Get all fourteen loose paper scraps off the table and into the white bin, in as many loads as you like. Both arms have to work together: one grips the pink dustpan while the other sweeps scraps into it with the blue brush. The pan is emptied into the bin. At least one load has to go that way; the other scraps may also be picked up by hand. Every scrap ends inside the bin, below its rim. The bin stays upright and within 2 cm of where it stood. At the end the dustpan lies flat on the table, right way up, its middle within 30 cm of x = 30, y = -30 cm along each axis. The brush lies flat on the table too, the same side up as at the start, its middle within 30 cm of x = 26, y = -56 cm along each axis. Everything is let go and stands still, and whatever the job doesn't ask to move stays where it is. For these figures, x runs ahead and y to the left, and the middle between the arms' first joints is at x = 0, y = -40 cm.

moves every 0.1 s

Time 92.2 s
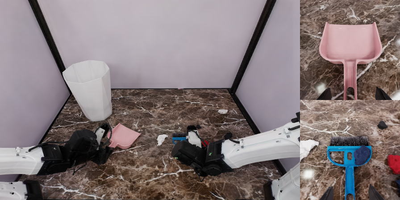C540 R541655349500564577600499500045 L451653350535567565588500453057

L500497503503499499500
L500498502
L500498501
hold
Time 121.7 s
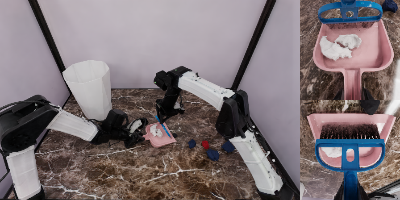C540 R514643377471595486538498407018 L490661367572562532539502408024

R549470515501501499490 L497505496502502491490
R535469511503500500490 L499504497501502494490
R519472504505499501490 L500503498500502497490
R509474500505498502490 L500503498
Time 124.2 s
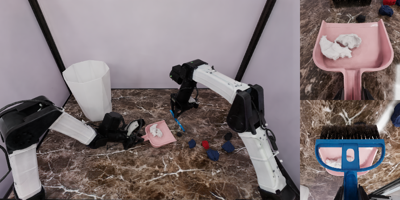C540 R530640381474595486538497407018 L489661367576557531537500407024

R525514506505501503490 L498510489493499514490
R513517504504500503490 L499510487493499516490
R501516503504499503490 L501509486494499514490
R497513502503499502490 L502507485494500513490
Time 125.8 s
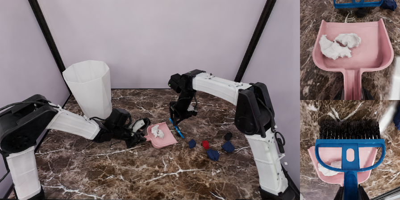C540 R527647375474596488538499408018 L492660366569567529538501408024

R469497493500504501490 L498506488496501505490
R469498494500504501490 L498506488496501505490
R470500493499504501490 L497506488496501505490
R470501491498503500490 L497506488496501505490
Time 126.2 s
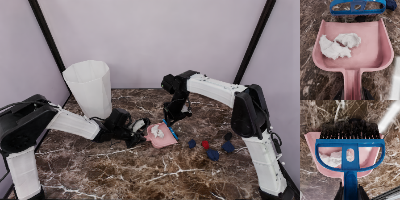C540 R520646373474596490538500407018 L492660366569567529538501408024

R469499490498503501490 L497506488496501505490
R465498489498501502490 L498506488497501505490
R470499488498501502490 L498506488496501505490
R475499491498501503490 L498506488497501505490
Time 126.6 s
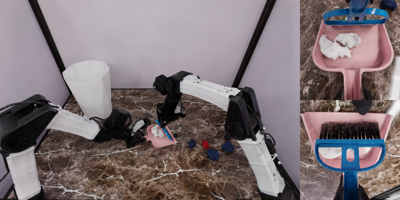C540 R511645371474596491539502408018 L492660366569567529538501408024

R485501494497502502490 L498506488497501505490
R490501498497503502490 L498506488496501505490
R493502497497502501490 L498506488497501505490
R495502495496501500490 L497506488497501505490
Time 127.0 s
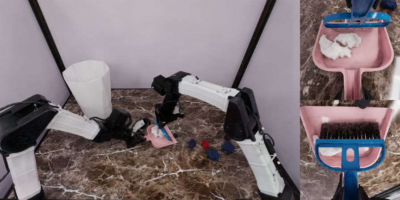C540 R510645370474596491538501408018 L492660366569567529538501408024

R501498495495500500490 L505496493500501500490
R508493494494499499490 L513485498503502495490
R517482501496500500490 L510483497506502488490
R523472508497501501490 L507481495509502482490
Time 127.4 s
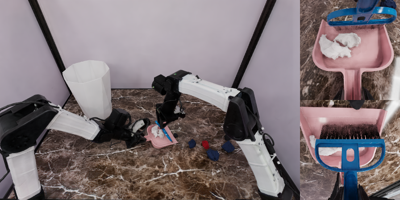C540 R512643369475596488539498408018 L492661365570565530538501408024

R523470514499502502490 L497493490508501482490
R519469516501502503490 L490502488505501485490
R511479507 L492500494504500489490
R504487500 L497498498502500493490
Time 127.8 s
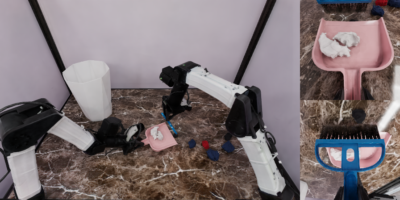C540 R518637375474596490536500407018 L490662361579553531536501407024

R500492497 L500497502501499497490
R499491498 L500496502
R498492499 L500496502
R498491499 L500496502
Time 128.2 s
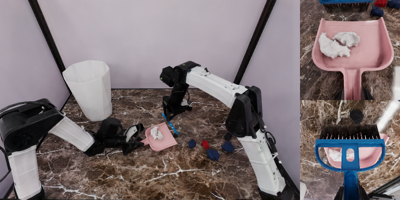C540 R519637374475596489537499407018 L489662361579552531536501407024

R497492499 L500496502
R497494499 L500496502
R499496500 L500497502
R500498500 L500497502
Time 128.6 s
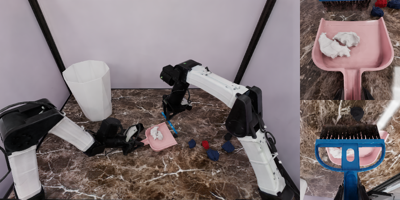C540 R518635374473596489537500407018 L489662361579552531537500407024

L500497502
L500497502
L500497502
R504499503502500502490 L499499500500500500490
R509498506504500503490 L498502499499500501490
R535498498503502502490 L494496503498495502490
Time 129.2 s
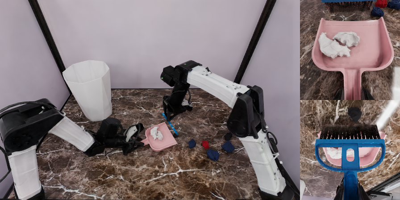C540 R520636373473595488538499407018 L489662361579552531537499407024

R560495493503505502490 L491490508497490503490
R582493489502507501490 L497484491497486504490
R589490490503508502490 L506478474499484506490
R585493497506509503490 L518478452500486507490
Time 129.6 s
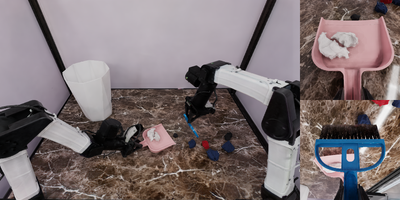C540 R545633368472595490529499404018 L488661355572560534545496411024

R582500500507510502490 L528476438501489506490
R561518501505508501490 L535478441502493504490
R542532501503505501490 L539480448502495502490
R519543498500501500490 L536487475501495502490
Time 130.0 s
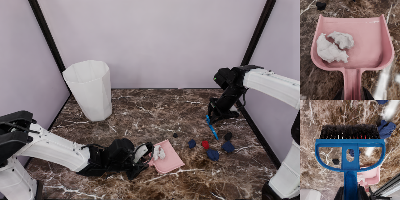C540 R566636366470595496518502402018 L496661331564569532546499411024

R506546496498499499490 L533494495500496502490
R501535498498499500490 L528500512500496502490
R500527500 L523505516500497503490
R500520501 L516507513500498503490
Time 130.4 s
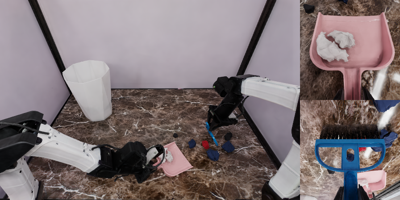C540 R566643365470595495519501402018 L504661330562571532547498412024

R500517500 L511507511501498503490
R496514497497499499490 L505505508
R492513495497498499490 L503504507
R481512490496494499490 L502504507
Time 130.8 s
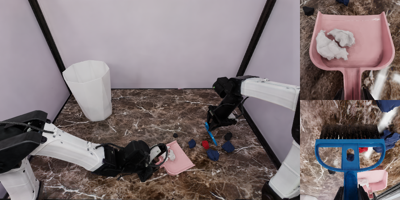C540 R566644365469595496520502402018 L506661331562572532548498412024

R470511486496491499490 L502504506
R461511482497488499490 L502504506
R458509482497488499490 L502504506
R457507483498489499490 L502504506
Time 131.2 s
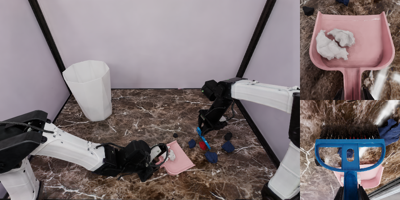C540 R554645359471595490535501406018 L506661331561572532548498412024

R458507485498491499490 L501504506
R459507485499494499490 L500504505
R461507484499496499490 L500504505
R463507484499498499490 L500504505
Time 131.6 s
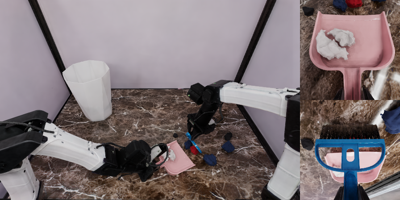C540 R542645353472595487545501411018 L506661332561572532548498412024

R463507485499499499490 L501504505
R464507485 L500504505
R464508485498502498490 L500504505
R464506485499502498490 L500504505
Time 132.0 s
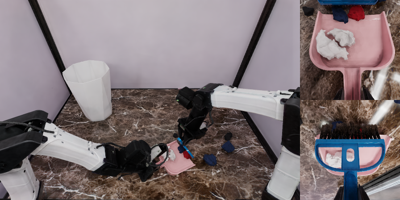C540 R533644347473595485549500413018 L506661332561572532548498412024

R464505485 L500504505
R469504487499502499490 L501504505
R471504487498501501490 L500504505
R475505489497501502490 L500504505
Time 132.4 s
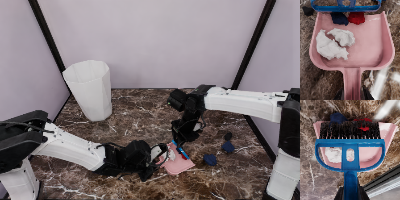C540 R527644344477596488549501413018 L506661332561572532548498412024

R480507492496501503490 L501504505
R485507493496501502490 L501504505
R489508494495500502490 L500504505
R496503494494499501490 L508494509504499496490
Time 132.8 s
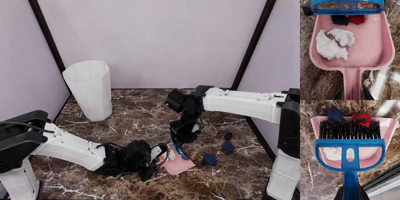C540 R526644343477596488549501413018 L506661332561572532548498412024

R503498494494498500490 L516484513506499490490
R511487503495499501490 L514482512510499484490
R518478512496500502490 L510481510513498479490
R518476517498502503490 L500492505513499481490
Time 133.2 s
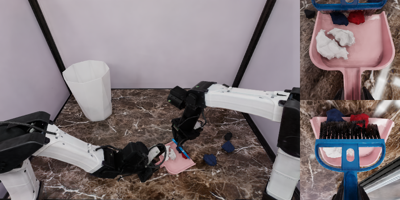C540 R527641343476596485550499414018 L506661332565568534548497412024

R517477517 L492501500512499485490
R510485508 L495499501510499490490
R505491501 L499496503508499493490
R503497498 L501495504506499496490
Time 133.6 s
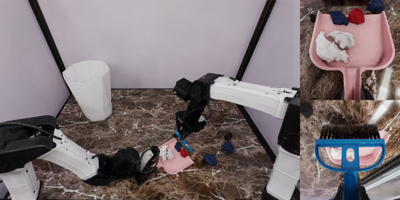C540 R531635348474595485549500413018 L504662331572558538548497412024

R503499499 L501496504505499498490
R502499500 L501496504504499499490
L501496504504499499490
L501496504504499499490
